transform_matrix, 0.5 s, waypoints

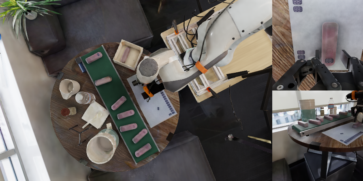R 413 -2 36, 0 0 -100, 100 3 0, 45. Camera 510 96 963, -3 -7 -100, -89 45 0
matrix: -0.033 0.999 0.001 0.413 0.999 0.033 -0.001 -0.002 -0.001 0.001 -1.000 0.036; gripper: 0.045

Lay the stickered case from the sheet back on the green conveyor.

matrix: -0.032 0.999 0.000 0.412 0.999 0.032 0.001 0.014 0.001 0.000 -1.000 0.022; gripper: 0.044
